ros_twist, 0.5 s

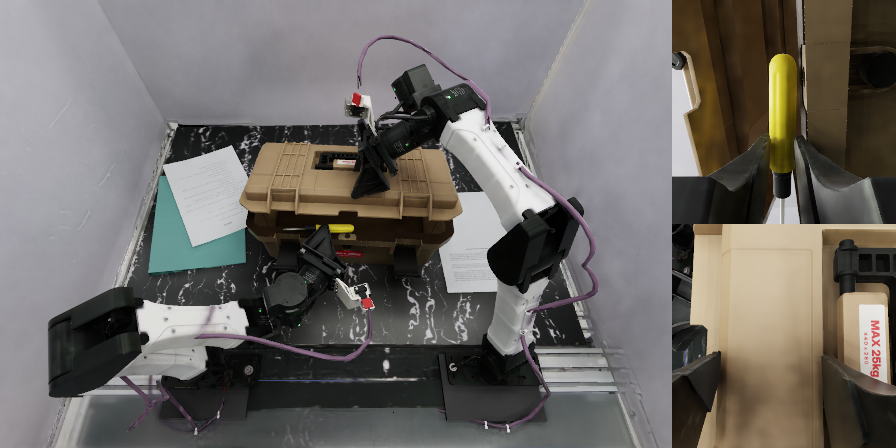R 319 -11 270, -13 85 -52, 94 -5 -33, 71. L 236 52 198, 84 -54 -7, -3 8 -100, 18. Camera -121 24 846, 51 1 -86, -1 -100 -2

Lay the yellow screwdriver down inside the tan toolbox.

right_twist: {linear: {x: -0.004, y: 0.000, z: -0.004}, angular: {x: 0.00, y: -0.03, z: 0.00}}
right_gripper: {position: 0.030}
left_twist: {linear: {x: 0.019, y: -0.002, z: 0.037}, angular: {x: 0.00, y: 0.02, z: -0.01}}
left_gripper: {position: 0.000}
